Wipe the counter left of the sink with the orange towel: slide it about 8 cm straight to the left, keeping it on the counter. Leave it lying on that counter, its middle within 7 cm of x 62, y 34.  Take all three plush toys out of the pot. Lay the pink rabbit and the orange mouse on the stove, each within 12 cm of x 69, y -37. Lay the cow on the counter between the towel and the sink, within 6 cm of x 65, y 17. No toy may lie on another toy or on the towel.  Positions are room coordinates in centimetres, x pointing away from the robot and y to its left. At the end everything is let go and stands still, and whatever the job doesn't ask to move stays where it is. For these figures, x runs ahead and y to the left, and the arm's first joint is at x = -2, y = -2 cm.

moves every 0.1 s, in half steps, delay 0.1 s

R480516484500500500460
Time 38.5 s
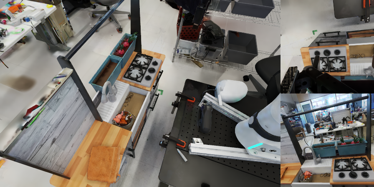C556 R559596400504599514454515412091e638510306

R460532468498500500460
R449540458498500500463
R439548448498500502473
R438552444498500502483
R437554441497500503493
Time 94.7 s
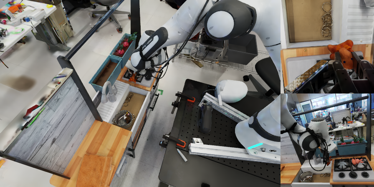C556 R487702420471596501410472533025e568564362

R517502566
R514510571
R514514577
R510514559
R505526550
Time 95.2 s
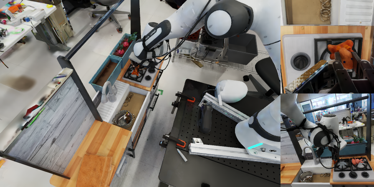C556 R491701433471596501410473533025e571567366

R501532541
R498536535
R497534531
R498532525497496497490
R498528519
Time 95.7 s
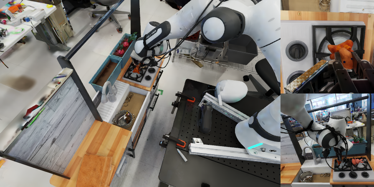C556 R492706441471596500409473533025e572574370

R499524515
R501522512
R500522510
R502522508
R503522505
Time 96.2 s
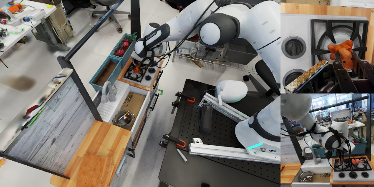C556 R492709443471596500409472532025e572579371

R503516503497498497525
R504512501497498497525
R504508499497498497525
R502506498497498497517
R502504498497498497508
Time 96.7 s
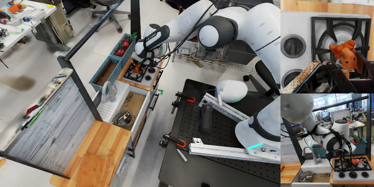C556 R493711444471596501409472532046e572581371

R502504498
R502502498
hold
hold
R497502497
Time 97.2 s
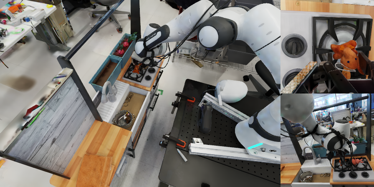C556 R493711444472596499409474532050e572582371

R497502497
hold
hold
hold
hold
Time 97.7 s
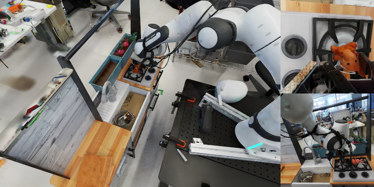C556 R493712444473596499408474531050e571580370

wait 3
R513462495500498500500
R526424490502494500500
R520422461503484497500
R510432428505472493500
R505452413504470491500
R497478396506468490500
R494494393506466490500
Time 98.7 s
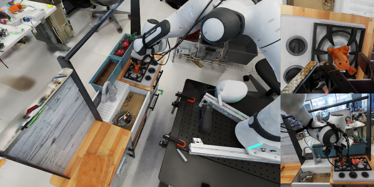C556 R491703436475597498405476520050e570572368

R494504393508466492500
R500502418507472494500
R500500420509472494500
R500498418509470494500
R498498410508468492500
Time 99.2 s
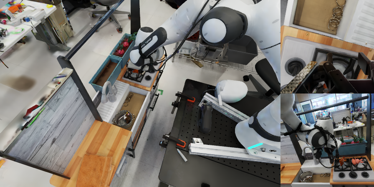C556 R487706420480598497402480503050e566568362

R499494424507474494500
R499496422509472494500
R498496420509470494500
R496498413511468493500
R500496428509474494500
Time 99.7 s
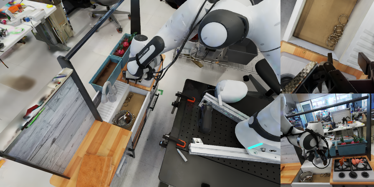C556 R483709405484599497402484487050e562567356

R497496425509472494500
R496496421509470494500
R492498413509466494500
R498496429507472496500
R496500429509472494500
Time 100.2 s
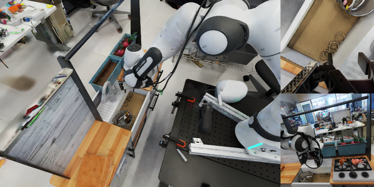C556 R479712390488599498405488471050e557566349

R494504428509468494500
R490510420509466494500
R492508436507472496500
R490522437507474496500
R491530443505476497500
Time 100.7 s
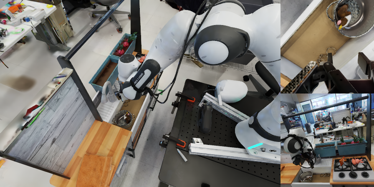C556 R475714377492600500410493457050e553567342

R489536445505478497500
R485536452505480497500
R485528469506484499500
R486526476504486501500
R490524482504488501500
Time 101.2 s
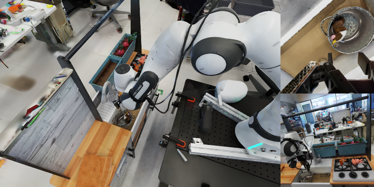C556 R474720368495600501414496448050e550570338

R491522486502490502500
R491520486502490502500
R491518486502492502500
R491516486502490502500
R491516486502490502500
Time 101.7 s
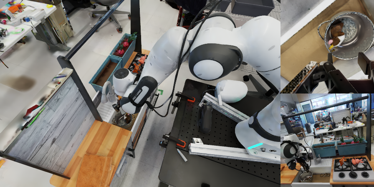C556 R473723366496600501416497446050e549573336

R491516486502492502500
R493512489502492502500
R494508493502494502500
R495504497502494502500
R496502499503494503500
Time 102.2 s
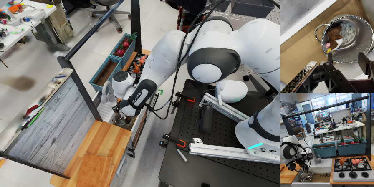C556 R473725364496600501417498445050e548575335

R496502499503494503500
R496502499502494502500
hold
hold
hold
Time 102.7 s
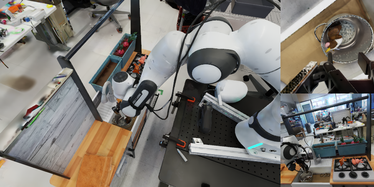C556 R472725364496600502418498443050e548575335

hold
hold
hold
R503522485500492500500
R503544469500484500500
